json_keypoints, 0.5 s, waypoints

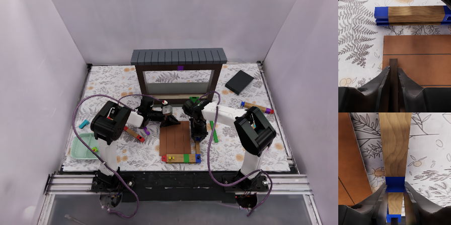R 214 -100 24, 3 0 -100, 0 -100 0, 20. L 315 6 33, 1 -97 -26, -100 0 -3, 11. Camera -179 23 949, 51 2 -86, 0 -100 -2
{"right": {"points": [211.1, -99.5, 143.8, 214.3, -79.6, 23.8, 214.2, -119.7, 23.9]}, "left": {"points": [314.0, 121.8, 63.5, 299.4, 5.8, 32.4, 330.3, 5.8, 33.2]}}

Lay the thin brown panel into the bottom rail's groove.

{"right": {"points": [211.8, -99.6, 140.8, 215.3, -89.9, 20.8, 215.2, -109.9, 20.9]}, "left": {"points": [313.9, 120.1, 64.3, 302.5, 4.1, 33.9, 322.5, 3.7, 34.3]}}
